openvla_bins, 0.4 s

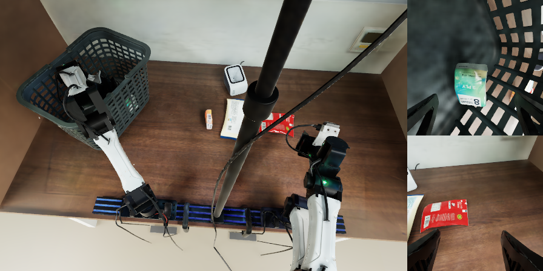R 378 4 826, 26 -54 80, 96 26 -14, 64. L -355 -165 1018, 54 9 83, 70 -59 -40, 85. Camera 913, 1 -50 -87

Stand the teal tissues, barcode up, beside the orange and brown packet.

128 128 128 128 128 128 172 140 131 151 129 126 126 210
